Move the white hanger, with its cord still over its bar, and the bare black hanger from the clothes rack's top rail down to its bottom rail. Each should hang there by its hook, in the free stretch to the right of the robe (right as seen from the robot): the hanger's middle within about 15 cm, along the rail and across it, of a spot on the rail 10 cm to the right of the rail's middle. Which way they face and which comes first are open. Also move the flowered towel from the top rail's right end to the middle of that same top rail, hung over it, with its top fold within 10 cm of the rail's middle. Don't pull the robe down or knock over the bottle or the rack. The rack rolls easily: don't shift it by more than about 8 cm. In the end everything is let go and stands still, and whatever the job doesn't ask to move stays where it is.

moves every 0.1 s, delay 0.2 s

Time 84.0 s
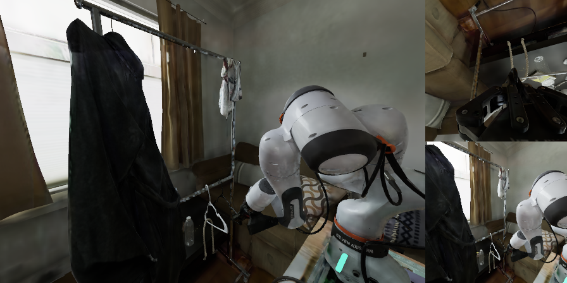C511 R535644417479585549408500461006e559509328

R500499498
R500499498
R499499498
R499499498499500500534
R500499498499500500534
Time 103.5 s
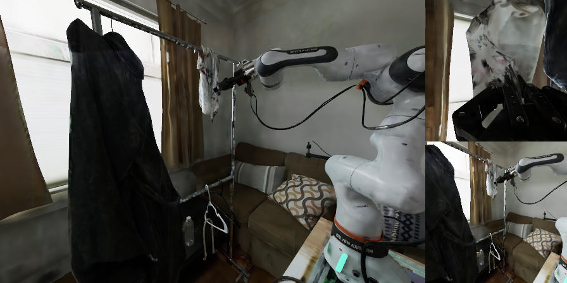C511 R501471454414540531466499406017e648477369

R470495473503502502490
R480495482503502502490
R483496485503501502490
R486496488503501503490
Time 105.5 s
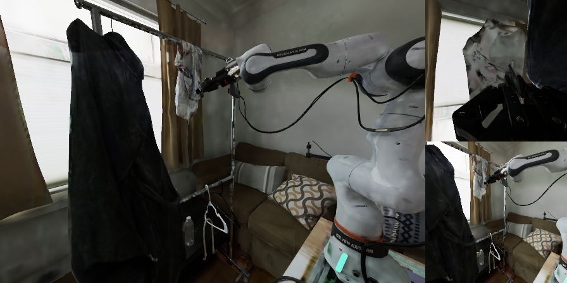C511 R481476435414540532465499406017e636473363

R504496497
R504497497
R503498498
hold
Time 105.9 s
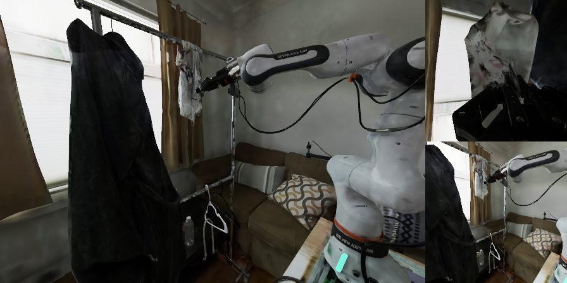C511 R481475435414538533465501406017e636473363

hold
hold
R499501501
R499501501
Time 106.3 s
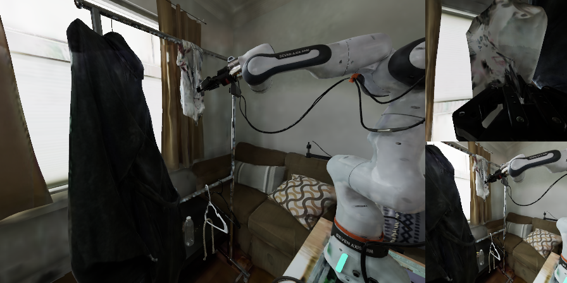C511 R482474434413538533465500406017e638473363

R499501501
R499501501
R499501501
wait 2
R499501501499500500540
R499501501499500500540
R499501501500500500540
R499501501500500500531
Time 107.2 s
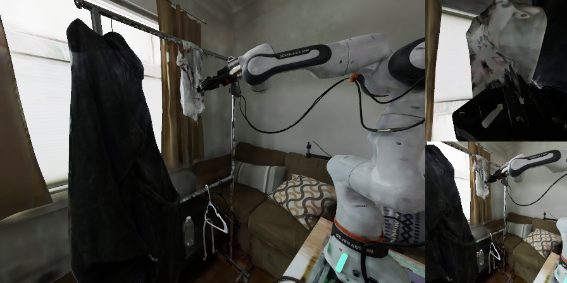C511 R482474434413538533465500406022e638473363

R499501501500500500521
R499500501500500500511
hold
hold
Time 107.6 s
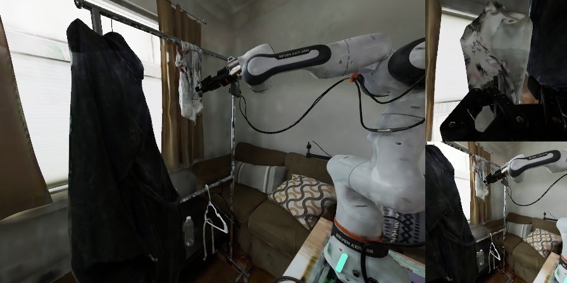C511 R482475434413538533465500406056e637473363

hold
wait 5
R512492495500500500507
R524485490500500500507
R527484488500500500507
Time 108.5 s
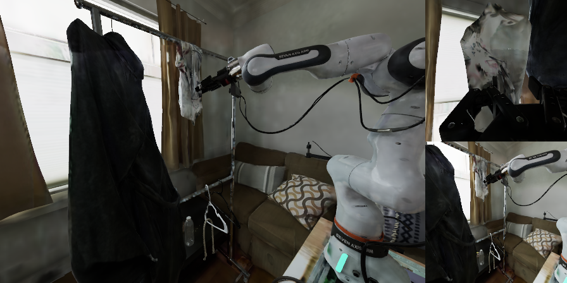C511 R482475435413538533465500406057e638473362

R535482482500500499510
R538485480499499499508
R538489479499499498506
R530496483
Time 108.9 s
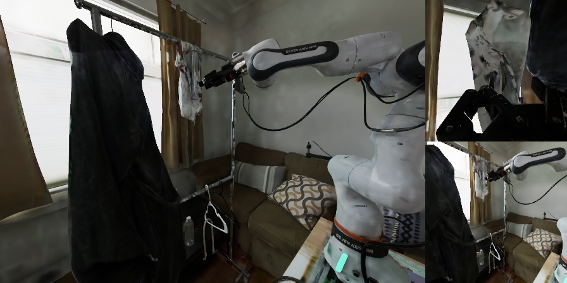C511 R487468434413536534464500407069e642474361

R526499484500500498507
R523501485500500498507
R521501486500500498505
R520501487
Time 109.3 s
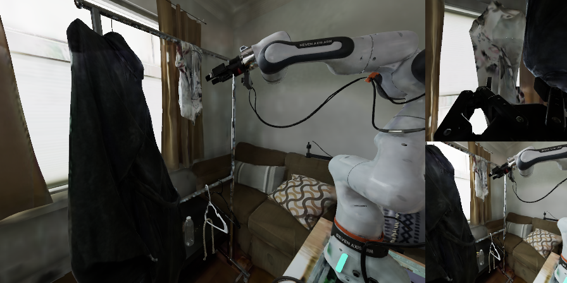C511 R495464431413536533464499407077e649476359

R518501488
R517502489
R516503489
R515503490
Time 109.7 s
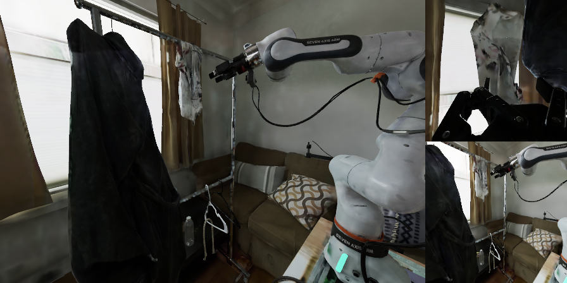C511 R498462429413536533465499406079e652477357

R515503490
R513504491
R510506492
R508507493
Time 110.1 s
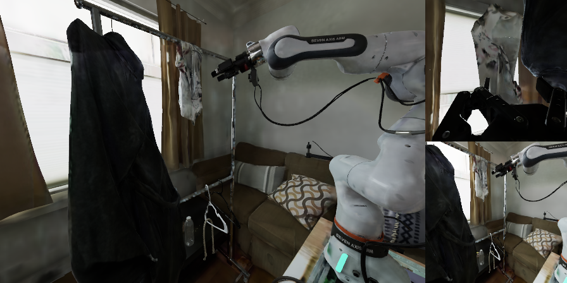C511 R501461428413536533465499406079e654478357

R507507493
R507507494
R507506494
R507505495
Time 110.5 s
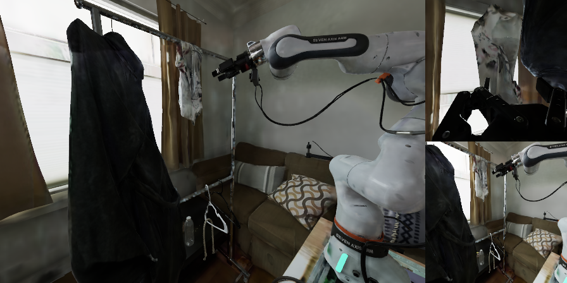C511 R502461428413537533465499406079e655478356

R505503496
R503502498
hold
hold
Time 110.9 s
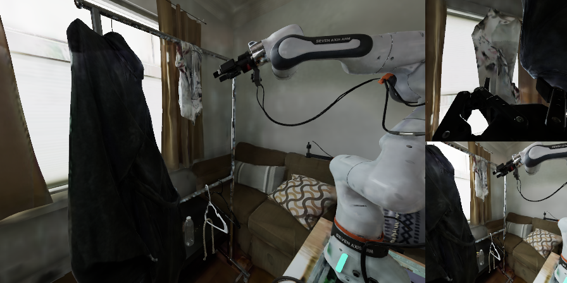C511 R503462427413538533465500407079e656479355

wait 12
R499498501
R499498501
R499498501
R499498501
hold
hold
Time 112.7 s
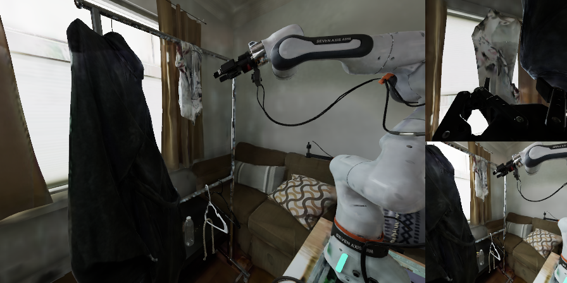C511 R503463426414538533465500407079e657479355

done
